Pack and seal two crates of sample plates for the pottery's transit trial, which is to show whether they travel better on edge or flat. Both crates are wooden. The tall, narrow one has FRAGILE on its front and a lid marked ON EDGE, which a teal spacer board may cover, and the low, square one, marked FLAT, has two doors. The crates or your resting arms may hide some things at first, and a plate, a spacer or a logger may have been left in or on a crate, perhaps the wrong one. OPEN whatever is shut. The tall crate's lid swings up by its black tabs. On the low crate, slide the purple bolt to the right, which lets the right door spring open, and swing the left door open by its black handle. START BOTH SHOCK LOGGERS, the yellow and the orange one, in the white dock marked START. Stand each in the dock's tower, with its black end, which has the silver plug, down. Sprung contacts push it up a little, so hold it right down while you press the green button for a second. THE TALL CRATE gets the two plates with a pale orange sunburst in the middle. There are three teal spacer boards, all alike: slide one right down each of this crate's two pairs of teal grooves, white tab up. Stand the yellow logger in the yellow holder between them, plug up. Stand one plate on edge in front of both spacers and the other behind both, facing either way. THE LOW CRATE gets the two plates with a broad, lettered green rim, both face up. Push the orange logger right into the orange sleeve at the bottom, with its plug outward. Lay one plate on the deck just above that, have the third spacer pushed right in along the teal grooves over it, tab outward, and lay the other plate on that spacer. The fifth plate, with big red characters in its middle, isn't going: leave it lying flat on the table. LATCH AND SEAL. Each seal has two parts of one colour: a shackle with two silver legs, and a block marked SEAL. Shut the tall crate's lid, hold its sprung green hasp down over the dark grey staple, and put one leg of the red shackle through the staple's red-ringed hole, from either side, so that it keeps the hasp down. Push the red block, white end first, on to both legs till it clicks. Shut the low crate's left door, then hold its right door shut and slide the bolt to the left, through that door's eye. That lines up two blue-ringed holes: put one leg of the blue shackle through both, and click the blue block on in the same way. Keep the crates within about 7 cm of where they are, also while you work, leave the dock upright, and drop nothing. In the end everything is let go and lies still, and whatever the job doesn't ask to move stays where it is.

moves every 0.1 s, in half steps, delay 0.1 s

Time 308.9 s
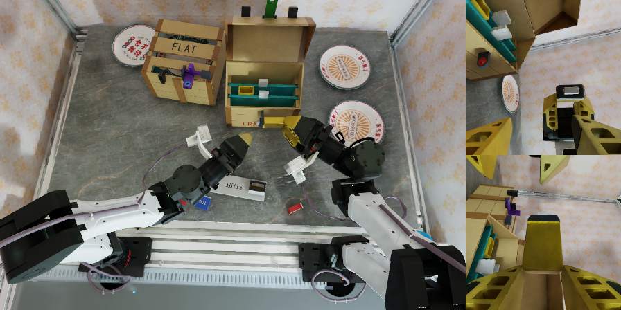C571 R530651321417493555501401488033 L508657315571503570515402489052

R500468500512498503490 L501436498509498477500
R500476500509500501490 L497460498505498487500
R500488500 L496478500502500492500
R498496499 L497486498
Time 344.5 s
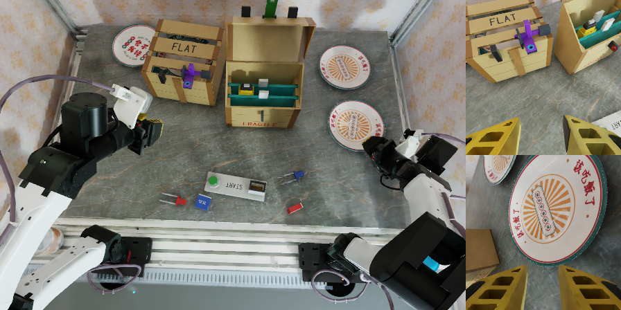C571 R598693322479569569559565452027 L453650325539564566587499450037

R531530495473536533500
R529528494475534529500
R519524492479524523500
R516520493483520520500
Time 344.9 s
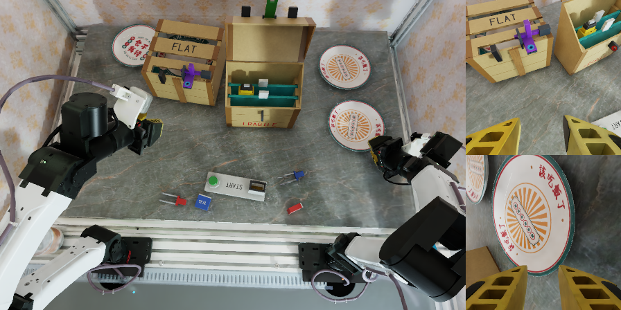C571 R602697322481574564541565436027 L453650325539564566587499450037

R515518495484518519500
R517518494485518517500
R514514497489514514500 L502498504502498501500
R508508498495512513500 L504494509503498502500
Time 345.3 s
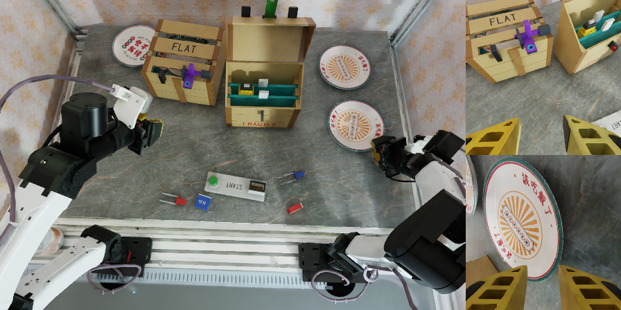C571 R605698322482577561530564429027 L453650325539564566587499450037

R504506500497508512500 L505492515506498501500
R503506499498506511500 L502492515506496501500
R502506501499504509500 L502492515506496501500
R502504501500502507500 L502494515506496501500
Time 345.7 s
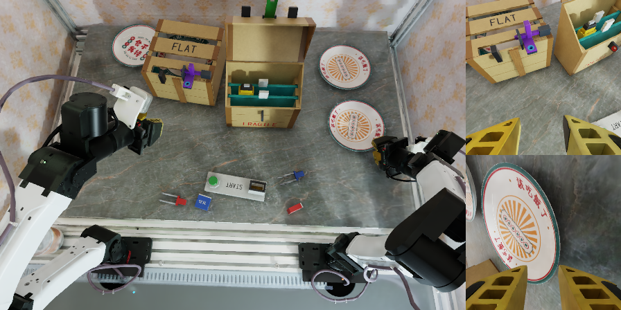C571 R605698322482577561526564427027 L453650326539564566587499450037

R502504501 L503494514506496501500
R502504501 L503494514
R502504501 L503496511
L503498511
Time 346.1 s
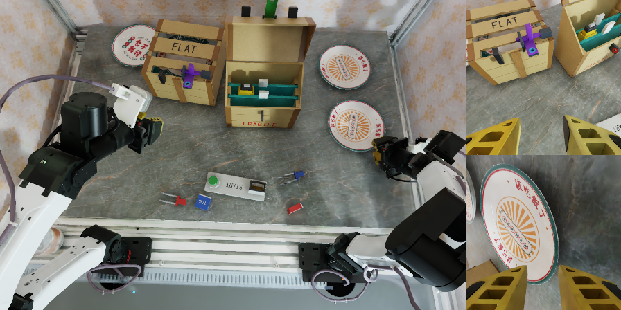C571 R605699322482577561524564427027 L453649326538563568587500451037

R498498503 L502500508
R497496505 L501502505
R496498502
hold
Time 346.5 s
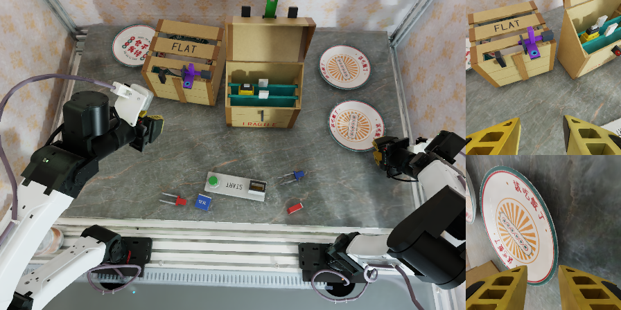C571 R606699323481576561523564427027 L453649327537562569587501451037

hold
hold
hold
R492522505502498497500
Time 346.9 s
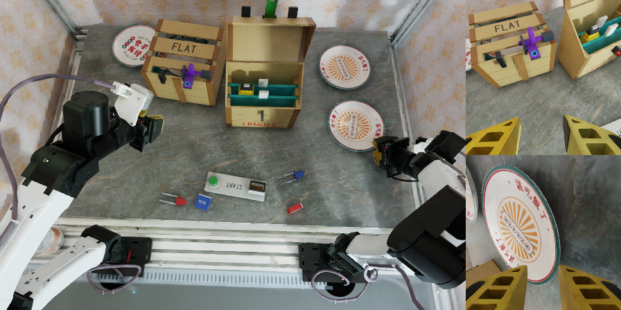C571 R605699323480576562523565428027 L453649327537562569587501451037

R486542512505498496500
R480558509504498498500
R477562503500500500500
R484544504
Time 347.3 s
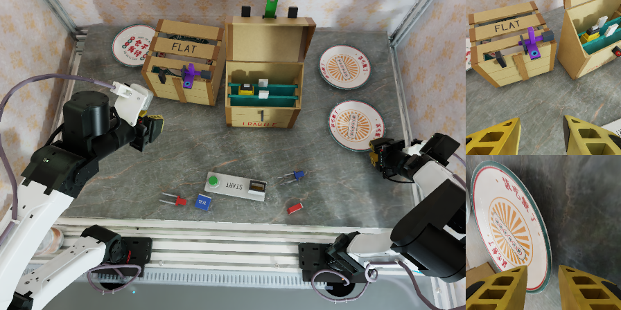C571 R604704323479576562523565427027 L453649327537562569588501452037

R495518516503500495500
R500504523506500494500
R501498526504500493500
R502496527505500491500
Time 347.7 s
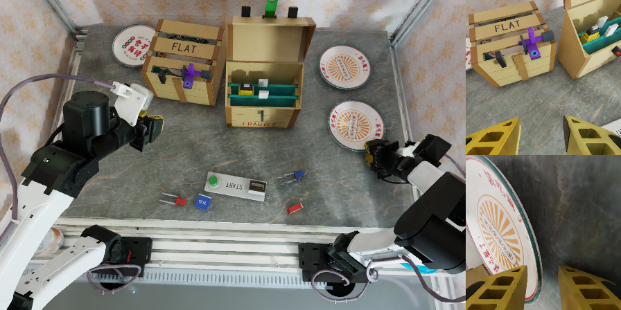C571 R603708324479576562522565428027 L453649327537562569588501452037

R506492529505500491500
R508492526505502491500
R505498522501502494500
R500504516498502496500
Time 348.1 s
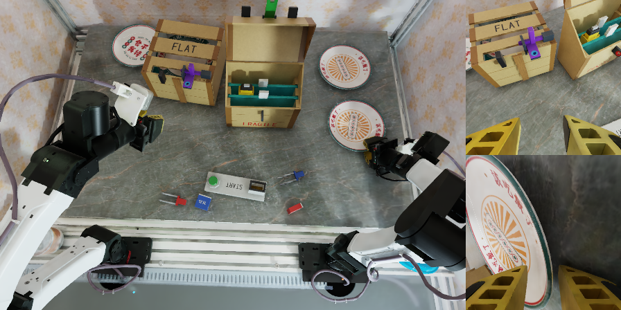C571 R603707326478575563522566428027 L453649327537562569588501452037

R499506513
R501504510496502495500
R504502509497502493500
R505502508497502493500
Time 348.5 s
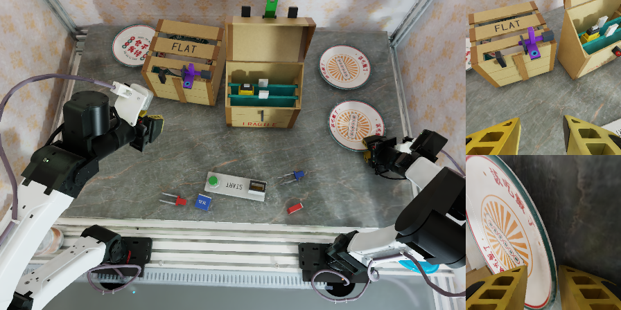C571 R602708327478575562521566428027 L453649327537562569588501452037

R503504507497502493500
R504504505497502493500
R504504505497500493500
R505502503
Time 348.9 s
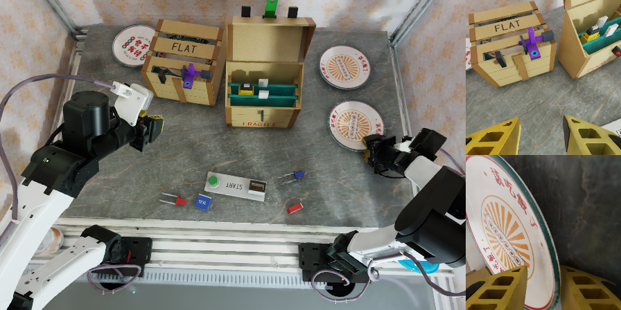C571 R602708328479576562521565427027 L453649327537562569588501452037

R504502500
hold
hold
R500490496514500504492
R495480492526498507492
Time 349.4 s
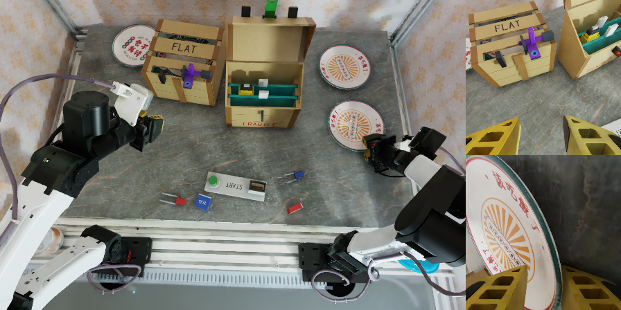C571 R602708328480576561522565427025 L453649327537562569588501452037

R493486489537498513489
R488488488544498520493
R487490487540498519500
R484492488534498518500
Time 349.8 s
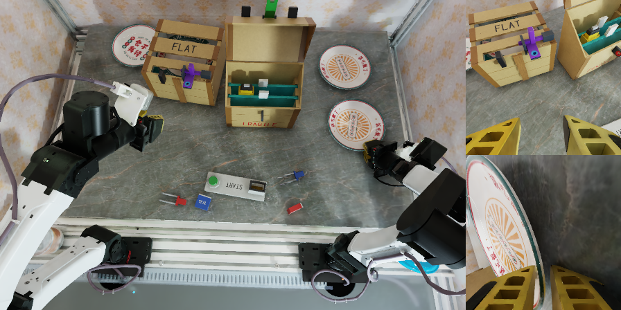C571 R603708326478566572517575437013 L453649327537562569588501452037

R484496488521496515487
R483498490513496513487
R483500490505496510495
R484508484500498512500
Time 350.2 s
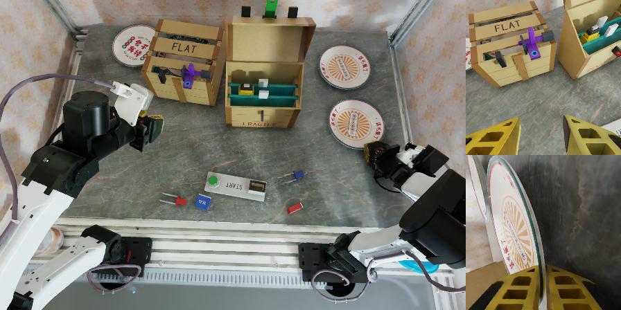C571 R603707327476559577517581444005 L453649327537562569588501452037

R484508484500498512500
R485478486500498512496
R487446487500498512496
R492436498500498504496
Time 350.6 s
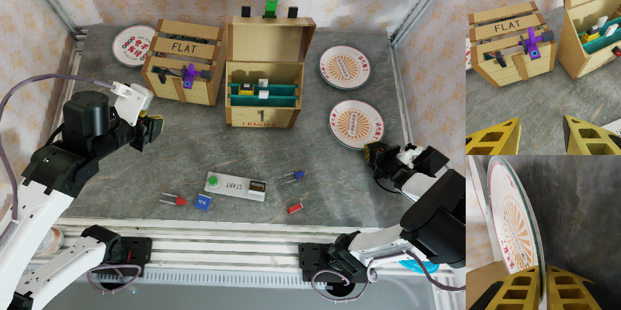C571 R603707326475558577515581444005 L453649327537562569588501452037

R501430510502498497496
R506442517506498494496
R510446522510498492496
R511450521512498491496
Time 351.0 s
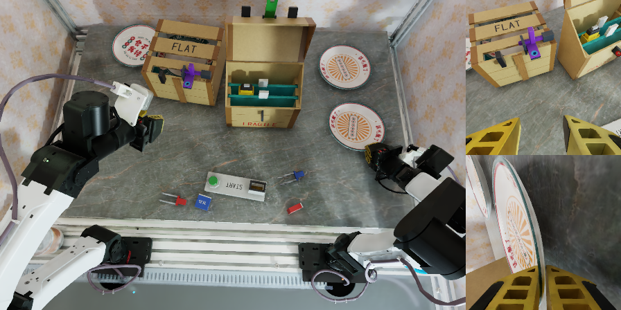C571 R602704324474561575512579440005 L453649327537562569588501452037

R510450522514498492496
R510450522515498490496
R510450522515498490496
R510452522515496490496
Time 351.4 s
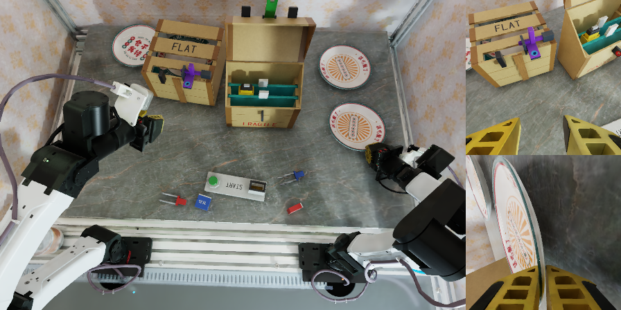C571 R602703324475562575512579439005 L453649327537562569588501452037

R507462520513496494496
R502476515509496496497
R496490507504496500496
R493496503
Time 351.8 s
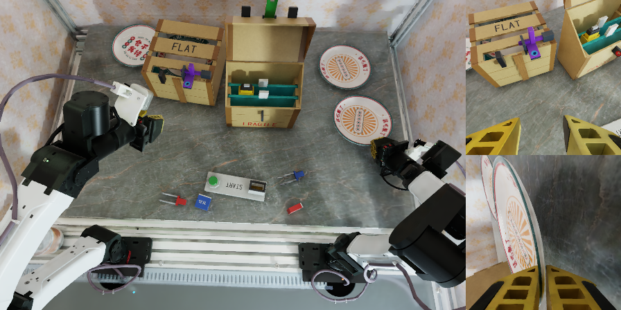C571 R604698326478559577515580443005 L453649327537562569588501452037

R496496502
R496496502
R497496501
hold
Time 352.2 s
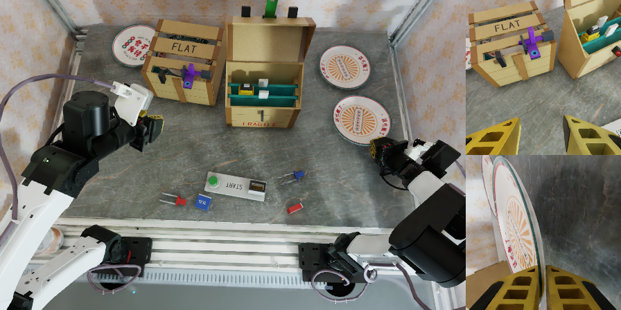C571 R604698327477559577515581443005 L453649327537562569588501452037

hold
hold
hold
hold
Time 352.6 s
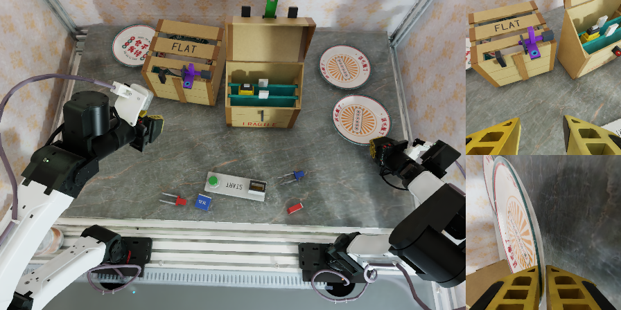C571 R603698327476558578515581444005 L453649327537562569588501452037

R488506481499492490497
R474510461497484482497
R466504447499478471497
R460506434496474467497
R457508428493474465497
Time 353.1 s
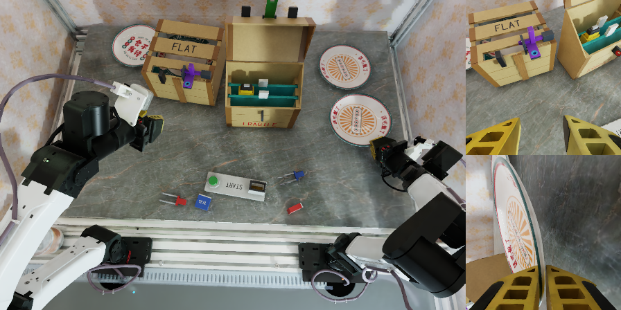C571 R601694325476558578529581449005 L453649327537562569588501452037

R459508424491474464497
R461506425491474464497
R463508429491474464497
R463510433491474464497
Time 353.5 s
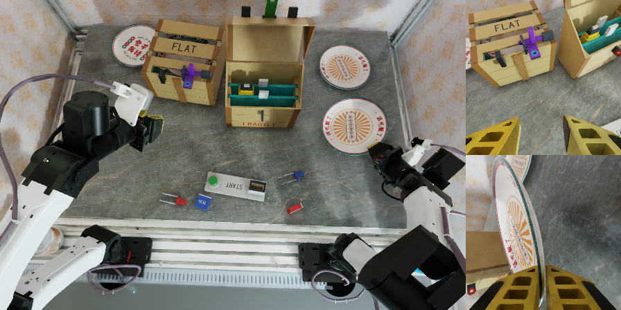C571 R596687318476558578552575460005 L453649327537562569588501452037

R459514436491474464496
R461510441491474464496
R462504447494474464496
R464498455495474462497
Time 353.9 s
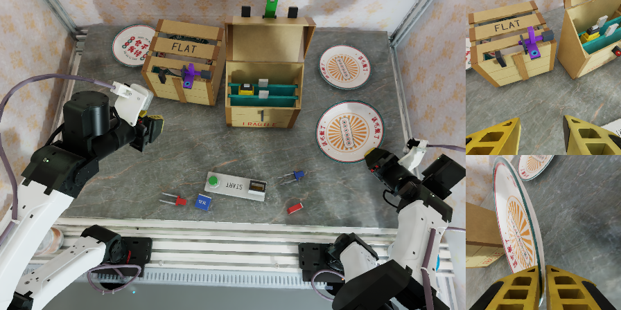C571 R591680312478558578573563473005 L453649327537562569588501452037

R468492460496474460497
R470486468496474460497
R474478473499476460497
R480472479500476458497
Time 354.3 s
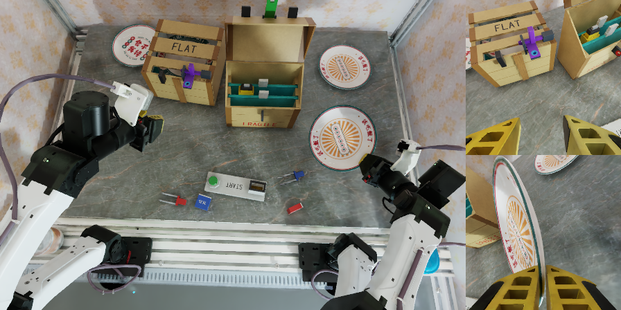C571 R585675308478559578587548488005 L453649327537562569588501452037

R481472481502478457497
R481474484501480456497
R482476487501480456497
R484472492502482454497
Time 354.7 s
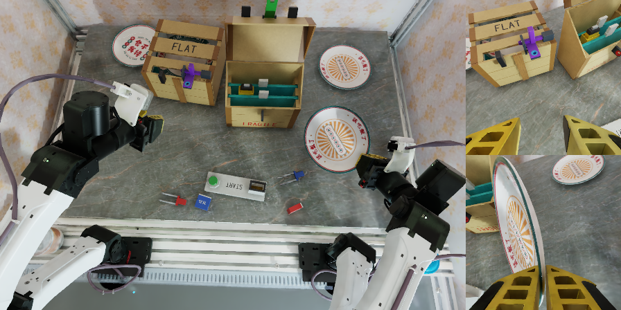C571 R579667306479557579596528505005 L453649327537562569588501452037

R489470496504484454497
R490468501506486452497
R492466505507488453496
R495460513511490451497
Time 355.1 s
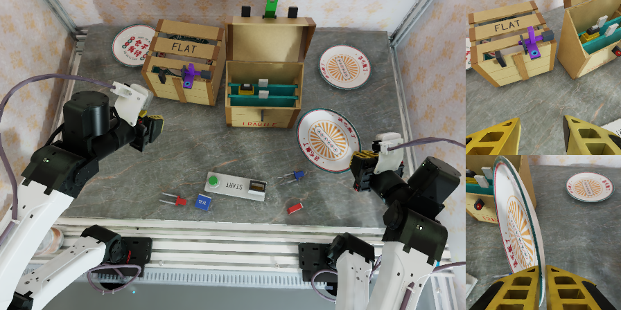C571 R572660305478556580597507522005 L453649327537562569588501452037

R497452521517492449496
R498448531518494448497
R501444540520498447497
R502438548524500449497
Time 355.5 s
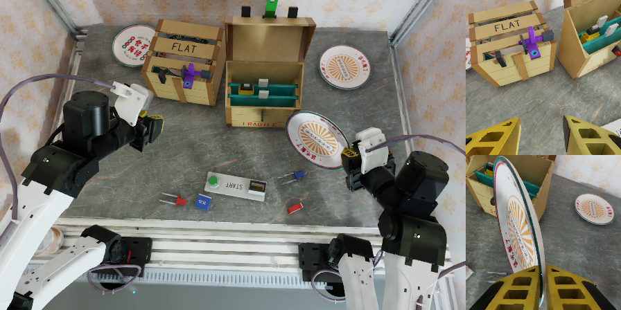C571 R564653306476555580591485538005 L453649327537562569588501452037

R501432552528502449497
R498430557530502450497
R493426561533500450497
R489422566536500452497
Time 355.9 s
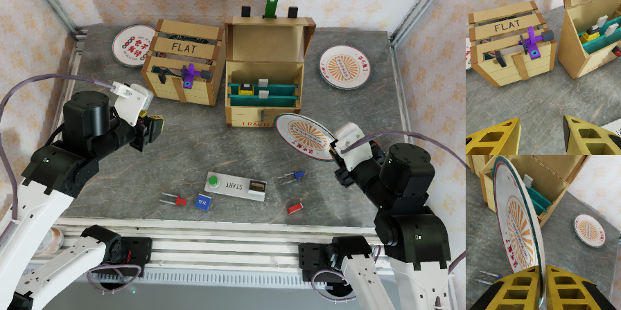C571 R556647308474555580579465550005 L453649327537562569588501452037

R487418569538502453497
R482416573539502454497
R478414575541502455497
R474414578540502456497
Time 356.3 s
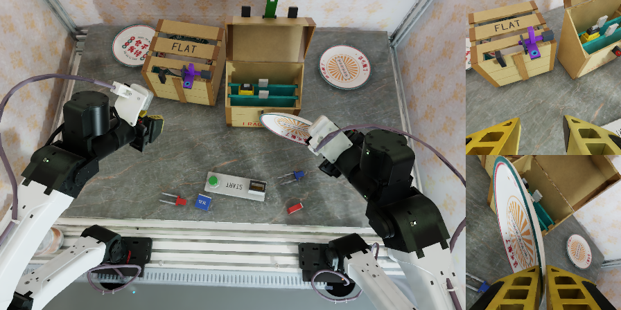C571 R547642312473554579561446558005 L453649327537562569588501452037

R471412579542502458497
R465412582542502458497
R462416582542502458496
R484430570536508471497
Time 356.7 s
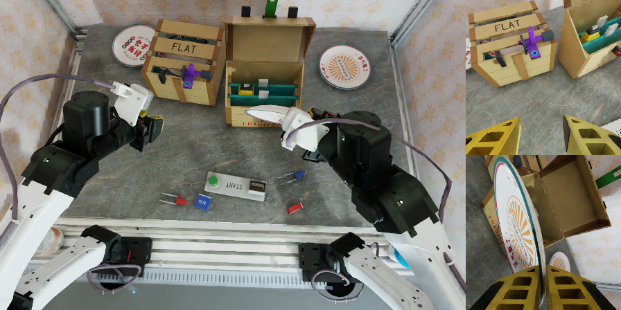C571 R537635319471552580539430560005 L453649327537562569588501452037

R481432570537510473497
R476430572536510475497
R478434568534512478497
R477444565532512486497
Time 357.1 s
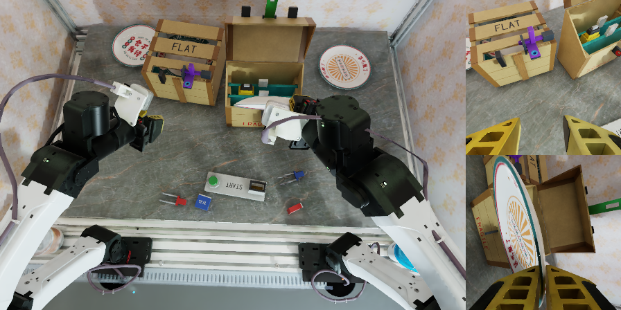C571 R529631324471551581522421557005 L453649327537562569588501452037

R485456561532514489497
R500478554526518495497
R513492548523520500497
R525502540521522503497
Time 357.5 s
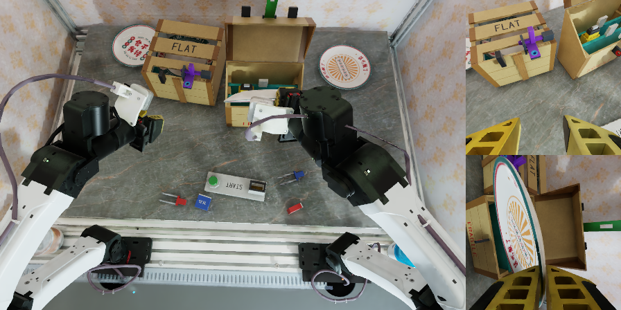C571 R524630327470548582514417554005 L453649327537562569588501452037

R526506534518522501497
R525508529513520501496
R526496527514518504496
R524496526511518504497
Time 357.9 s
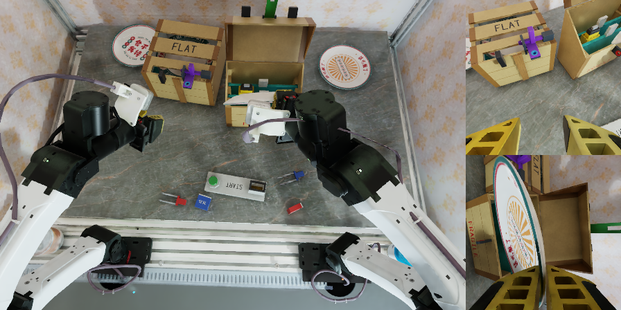C571 R523634328470549582513417555005 L453649327537562569588501452037

R525498524511518504497
R522500522509516505497
R520506521507516504497
R522508522507516504497
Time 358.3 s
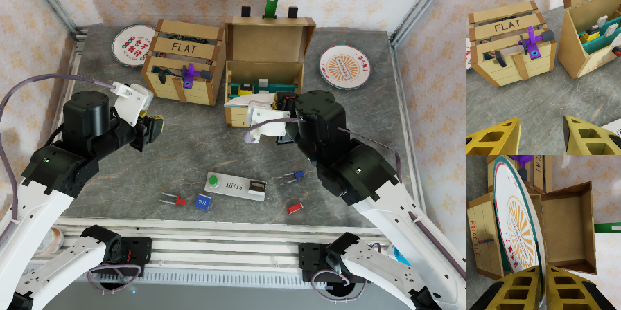C571 R523636328469550581513418556005 L453649327537562569588501452037

R522506522507518504497
R523502523508518502497
R523496523510520503497
R523496523510520503497
